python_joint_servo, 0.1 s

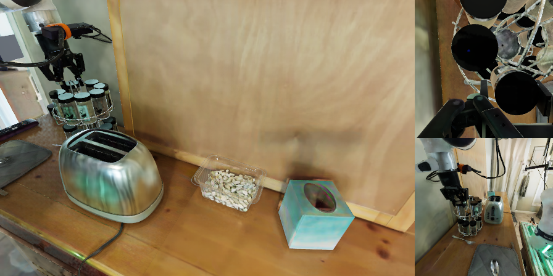R joints 14 2 7 -111 -11 108 -66, 522 160 224, 0 -21 -98, -100 -4 1, 53. Camera 87 -550 528, 75 35 -57, 45 -89 5
arm.servo_j([0.251, 0.033, 0.130, -1.931, -0.197, 1.877, -1.152])
arm.gripper.move(0.053)

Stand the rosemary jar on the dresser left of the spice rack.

arm.servo_j([0.248, 0.012, 0.128, -1.962, -0.199, 1.890, -1.127])
